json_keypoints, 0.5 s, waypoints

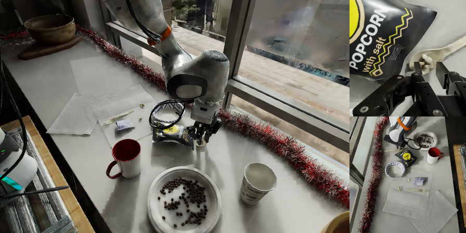R 555 -249 26, 0 0 -100, 94 -34 0, 28. Camera 142 -534 593, 50 54 -67, 74 -67 1
{"arm": {"points": [555.0, -249.7, 146.3, 532.6, -241.2, 26.3, 577.9, -257.7, 26.3]}}

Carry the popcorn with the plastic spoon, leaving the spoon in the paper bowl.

{"arm": {"points": [567.2, -240.6, 167.1, 546.9, -217.6, 47.4, 578.3, -268.3, 47.1]}}
